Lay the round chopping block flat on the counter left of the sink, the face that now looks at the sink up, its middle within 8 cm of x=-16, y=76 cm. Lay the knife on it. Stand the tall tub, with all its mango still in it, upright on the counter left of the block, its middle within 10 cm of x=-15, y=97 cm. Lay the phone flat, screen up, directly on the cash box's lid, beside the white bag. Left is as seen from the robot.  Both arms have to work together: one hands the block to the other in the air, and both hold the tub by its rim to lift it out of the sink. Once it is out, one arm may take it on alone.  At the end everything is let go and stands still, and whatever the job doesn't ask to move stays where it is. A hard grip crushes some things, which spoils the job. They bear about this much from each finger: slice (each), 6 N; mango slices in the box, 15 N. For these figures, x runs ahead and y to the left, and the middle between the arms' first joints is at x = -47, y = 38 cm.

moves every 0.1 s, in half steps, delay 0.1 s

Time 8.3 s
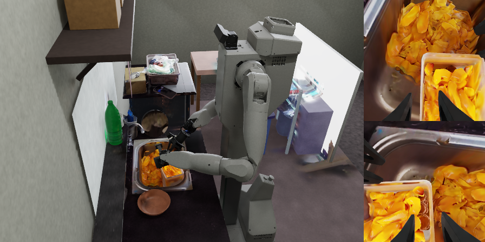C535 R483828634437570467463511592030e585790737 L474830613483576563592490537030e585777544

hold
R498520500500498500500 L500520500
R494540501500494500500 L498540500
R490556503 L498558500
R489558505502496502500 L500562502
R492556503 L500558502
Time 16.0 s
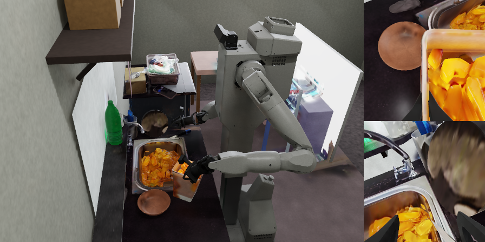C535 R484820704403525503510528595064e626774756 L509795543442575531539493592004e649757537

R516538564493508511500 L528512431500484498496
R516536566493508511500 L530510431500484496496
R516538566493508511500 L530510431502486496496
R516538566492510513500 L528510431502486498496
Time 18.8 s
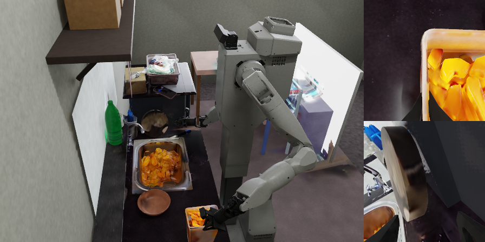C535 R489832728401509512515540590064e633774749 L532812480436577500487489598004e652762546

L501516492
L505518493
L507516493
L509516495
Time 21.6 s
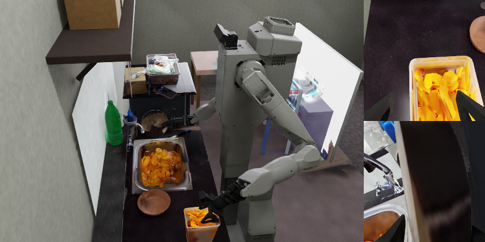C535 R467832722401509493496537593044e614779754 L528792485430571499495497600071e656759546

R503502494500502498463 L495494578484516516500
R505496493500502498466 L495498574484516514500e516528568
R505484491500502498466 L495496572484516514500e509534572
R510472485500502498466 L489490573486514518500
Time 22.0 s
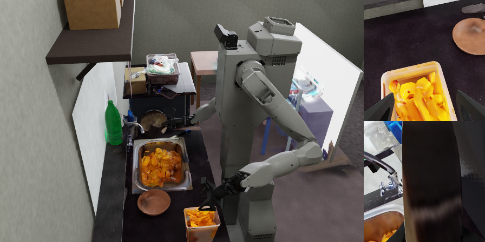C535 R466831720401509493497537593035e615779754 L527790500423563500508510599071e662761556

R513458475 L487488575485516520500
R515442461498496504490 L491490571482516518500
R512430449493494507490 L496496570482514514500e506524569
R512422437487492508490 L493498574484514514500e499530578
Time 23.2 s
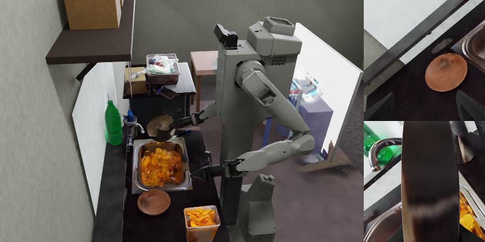C535 R482818692404521480498562579035e626776752 L519786544406531513529553580071e665770591

R510434435465486504490 L494512570482514514500e487516573
R508440436463484504490 L489512573484512516500
R507442438463484504490 L487510575484514518500
R503446444465484504490 L492512568482514516500
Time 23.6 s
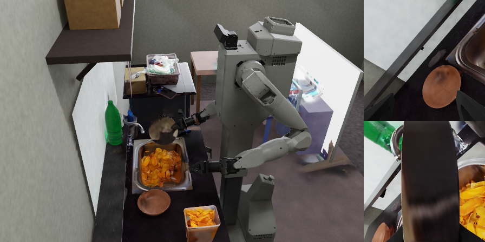C535 R486814680408522467496578562035e627775752 L517788559405523520530567568071e665771601

R500448448464484502490 L492516568482514514500
R498448449463484504490 L494520570484514514500
R496448451463484504490 L494520570484514514500
R498450451463484504490 L492520568484514516500
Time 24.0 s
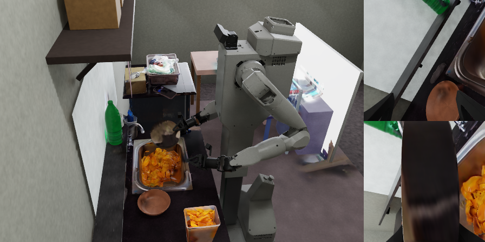C535 R489812670414519453497591542035e627776751 L515790573405515528529579554071e664772606

R498454451464484502490 L490520569482514516500
R498456451462486501490 L490520569482514514500e506498485
R498454451460484501490 L488514569484514516500e511496461
R498452451460484501490 L494518570480518516500
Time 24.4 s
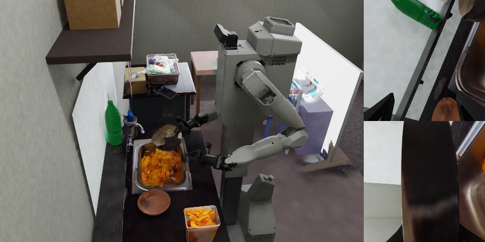C535 R492811662421514440501598521035e625777749 L513793588407507536523588541071e663772610

R498452453462486501490 L497524562480516514500
R493452471473492505490 L492522569482514514500e499502462
R490454487485498510490 L487516573484514516500e497504443
R488456497491502511490 L489518571478518515500e494506435
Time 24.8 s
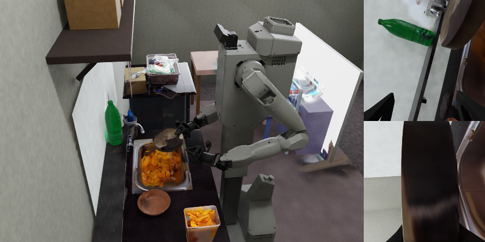C535 R493811655426508433506600505035e623779747 L513797600410504544518594529071e664772606

R488456497491502511490 L488520563478516515500
R488456497491500511490 L487518557482514514500
R488456497491500511490 L490512553486512512500e482510462
R490464497493502509490 L491508541489508511500e485508456
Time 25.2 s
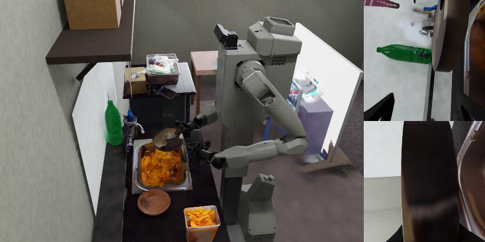C535 R493809655426506433504600504035e623779747 L511801616416501555508599512071e662774596

R492476499495500505490 L496506520491506505500
R498490500 L494506513494504503500
L493504521493504505500
L493506523493504507500
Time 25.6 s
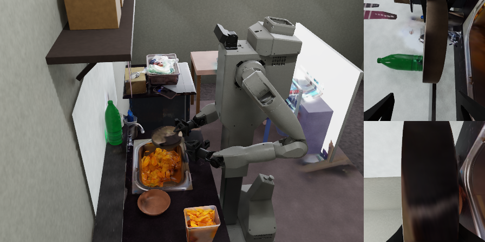C535 R492805655426502433501600501035e622780747 L510802621419501558505600505071e660774590

L494504517495504505500e490506483
L494504513496502503500e490504481
L496502514496504503500
L496502514496504503500
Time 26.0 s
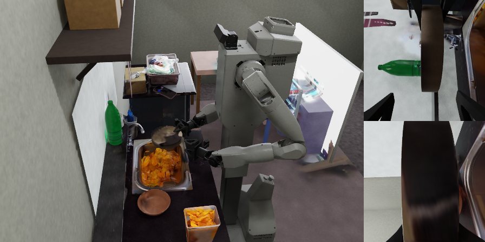C535 R492805655426502433501600501035e622780747 L509803624420500560502600502071e658775588

L496502516496504503500
L497502510
L496500503
hold
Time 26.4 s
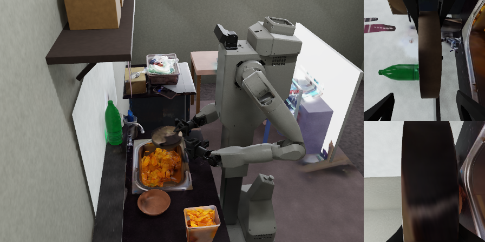C535 R492805655426502433501600501035e622780747 L509803627421500562500600500071e657776587

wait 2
L485502508
L472506515
L459506521
L451504524
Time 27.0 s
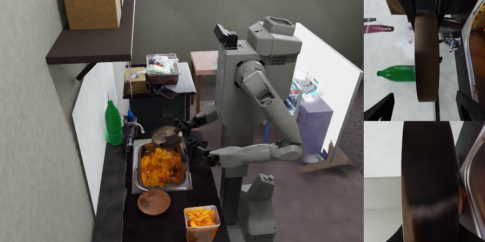C535 R492805655426502433501600501035e622780747 L506805628422501562500600499071e654778588

L468500516
L472498515
L474502517
L474504519
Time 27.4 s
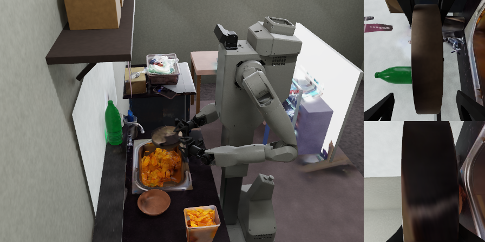C535 R492805655426502433501600501035e622780747 L500805632422500562500600499071e649781591

L480496514
L485496510
L487500510
L484500512
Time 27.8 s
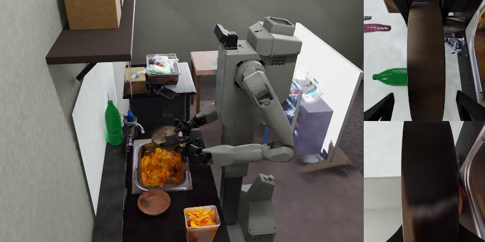C535 R492805655426502433501600501035e622780747 L496805634422500562500600500071e646783592

L484498512
L485498510
L487500510
L489500509
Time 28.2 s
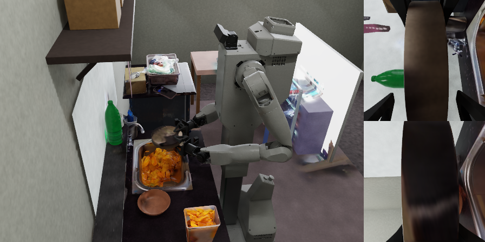C535 R492805655426502433501600501035e622780747 L494805636422500562500600500071e643784594

L493500505500498500460
L498500502500498500460
L500502502500500500460e499500492
L502500502502500500463e499500492
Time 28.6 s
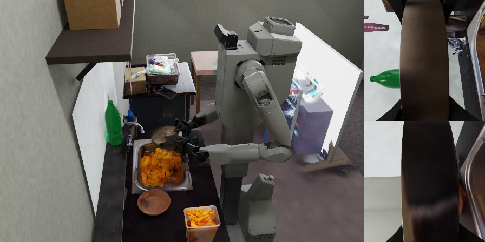C535 R492805655426501433501600501035e622780747 L492805637421501561500600499036e642785595

L502498504502500502466
L500500502500500500466
L500498502500500500466
hold
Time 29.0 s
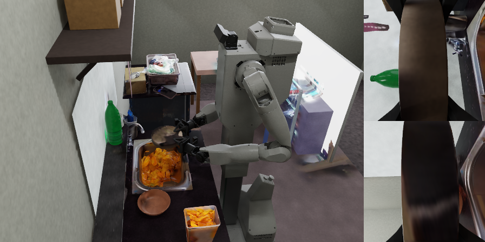C535 R492805655426501433501600501035e622780747 L492805637421500561500600500035e642785594

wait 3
R500502498500500500538
R500502500500500500538
R500502500500500500533
R500508500502500498512 L500492500
R500510500 L500486502
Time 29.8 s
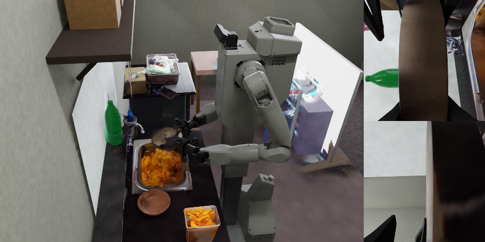C535 R492804655426499433500600499071e622780747 L492808637420503560502600498035e642785594

R500510500 L500486502
R500510500 L500488500
R509508509 L500490500
R520508519 L498490500
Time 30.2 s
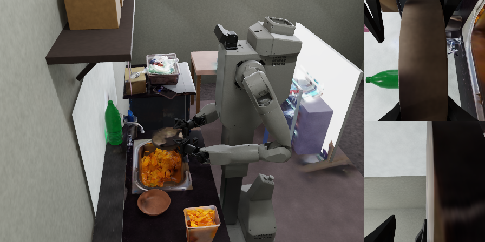C535 R492803654426499433500600499072e623779747 L493808637421503561502600498035e642785594

R534508532 L505492489
R545512542 L511496475
R550522550513500495489 L520500454
R549528558523502495489 L526500439
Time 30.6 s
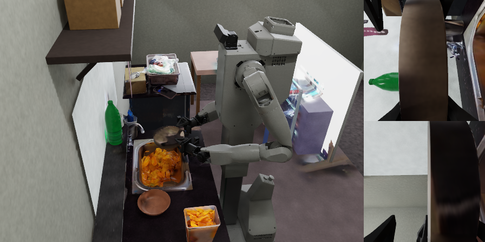C535 R497802660426498433499600499069e627776751 L495807637423501563501600499035e644784593

R533530558532502498494 L531500429500492500490
R516530552536502498500 L537502430500490500490
R507538541541502495500 L542498437502488500490
R501536538541502497500 L543490443504488500490e549466478
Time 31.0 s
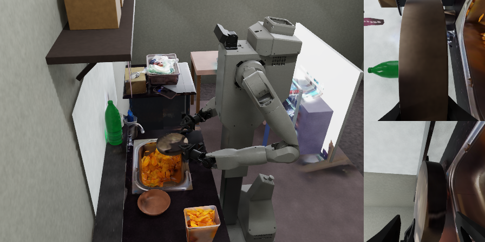C535 R501805669425511435498598519061e631769760 L502810623420505559503600496035e651779587

R502536534541502497500 L543490443504484500490e552464484
R502538536541504495500 L541492441504480500490
R499534540539504497500 L542498435502476496490
R499532540539502497500e482482536 L544500439502474496490
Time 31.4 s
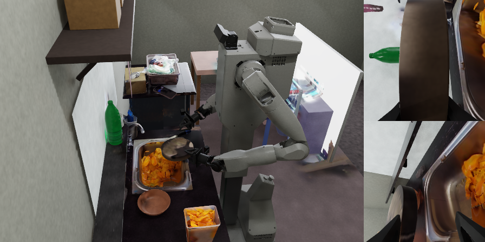C535 R500809675424528441498589545061e629766765 L511810612414507550506600496035e661773586

R499536544541502495500e479482538 L547498445502474496490
R498534546543502495500 L547500445502474498490
R501534544541502495500 L545500441500472498490
R503534545539500495500 L542500439500472498490e542462523
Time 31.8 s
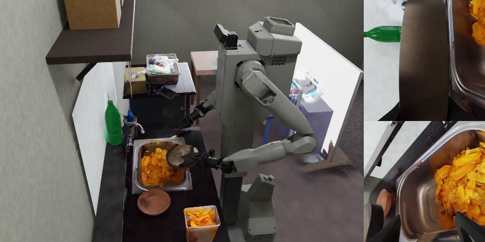C535 R499813682423542451500576566061e626763771 L519812603408511537510599497035e670766590

R504536547539500493500 L540502438500474498490e534466522
R501536555541500493500 L538504438500476498490
R503534555539500493500 L534506434500474498490
R505536557539500493500 L530508433500474498490
